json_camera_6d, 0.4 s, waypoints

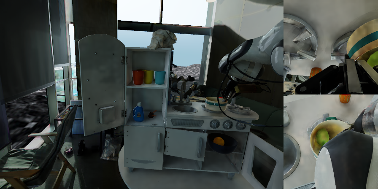R 514 40 959, -9 74 66, -99 0 -14, 6. Camera 318, 3 -97 -23
{"arm": {"position": [0.514, 0.040, 0.959], "rotation": [0.103, 0.668, -0.737, -0.990, -0.001, -0.139], "gripper": 0.006}}

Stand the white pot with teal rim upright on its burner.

{"arm": {"position": [0.522, 0.038, 0.963], "rotation": [0.109, 0.687, -0.718, -0.990, 0.007, -0.144], "gripper": 0.024}}
